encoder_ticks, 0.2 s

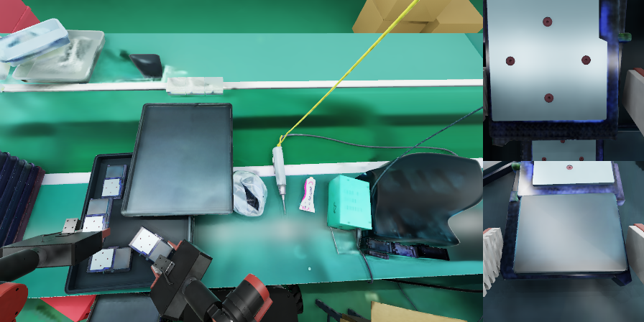R joints 135 -125 -110 -39 10 51 -25, 418 221 128, 37 61 -70, 85 -53 0, 65. L joints -111 -90 100 -111 0 113 -12, 483 407 165, 34 0 -94, 3 -100 0, 65. Camera 424 23 763, 40 -4 -91, -4 -100 3
3588,625,793,1602,2161,2633,1769,65,781,1022,3191,780,2051,3328,1916,65

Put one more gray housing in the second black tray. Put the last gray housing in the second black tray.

3611,631,780,1657,2187,2593,1767,23,833,1024,3186,809,2057,3250,1918,24
